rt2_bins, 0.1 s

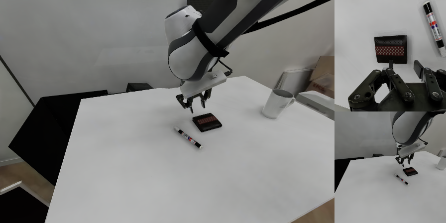R 663 98 97, -3 -33 -94, 11 94 -33, 50. Camera 284 389 427, 73 -30 -61, -37 -93 2

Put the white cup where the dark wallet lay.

0 126 118 136 131 128 130 111
